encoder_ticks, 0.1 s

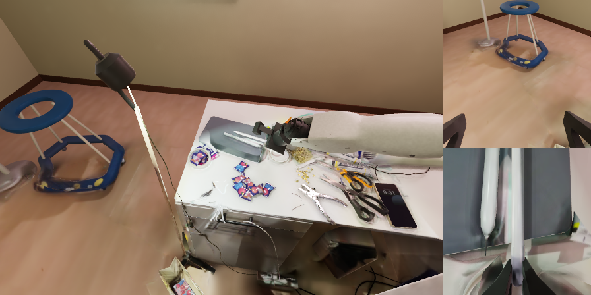R joints 6 -78 22 104 -48 -42 -7, 520 -526 59, 56 -17 -81, 39 -81 44, 9. L joints -32 4 3 -127 4 26 1, 440 249 87, 93 0 -36, -1 -100 -2, 89. Torso joints -345. Base. Head -40 48. Camera 185 8 697, 51 -43 -74, -64 -76 0
2114,1162,2295,3237,1496,1571,1965,9,1685,2096,2083,604,2089,2348,2058,89,-345,0,0,2048,1590,2595

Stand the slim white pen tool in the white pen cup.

2107,1115,2298,3257,1473,1571,1995,2,1685,2096,2083,604,2089,2348,2058,89,-345,0,0,2048,1590,2595
